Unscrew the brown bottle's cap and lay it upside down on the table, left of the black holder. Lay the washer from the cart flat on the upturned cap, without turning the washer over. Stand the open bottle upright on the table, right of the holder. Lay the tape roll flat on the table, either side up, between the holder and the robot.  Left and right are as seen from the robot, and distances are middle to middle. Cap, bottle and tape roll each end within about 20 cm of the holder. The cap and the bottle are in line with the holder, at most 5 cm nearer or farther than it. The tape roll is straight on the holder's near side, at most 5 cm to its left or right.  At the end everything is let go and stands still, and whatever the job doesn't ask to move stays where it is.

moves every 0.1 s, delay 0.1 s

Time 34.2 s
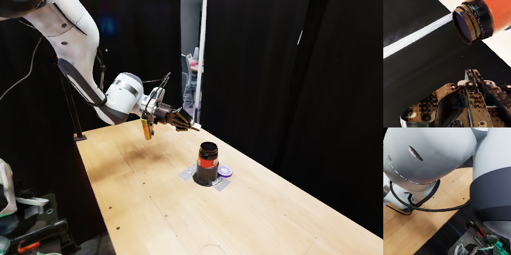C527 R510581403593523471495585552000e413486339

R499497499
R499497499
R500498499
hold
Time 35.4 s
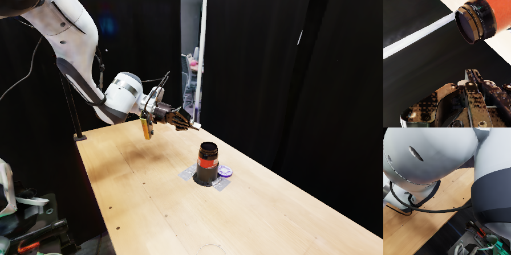C527 R509580403593523471495585552001e413485338

R494502482521512536540
R493500477527514547540
R493499473531515552540
R493499471533515554540
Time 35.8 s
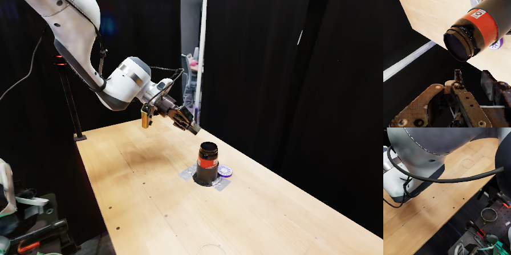C527 R508582398576556466479570568032e417477330

R494509468533515552540
R496519467533514551539
R502528473529512543530
R509533481526510536522
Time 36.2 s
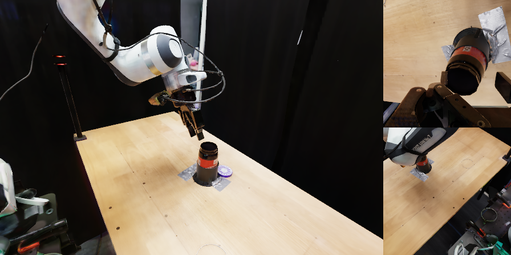C527 R507583386529594480466529589066e426468313

R516532496518507524514
R521530510513504515505
R525525523509501507500
R528521530507500504500
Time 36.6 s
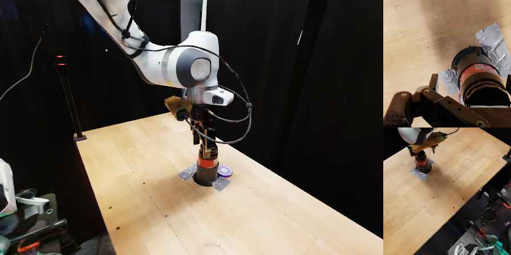C527 R510591378503600493470508595084e435469307

R527515529506500502500
R526510524505500502500
R521507518504500502500
R516504514504500502500
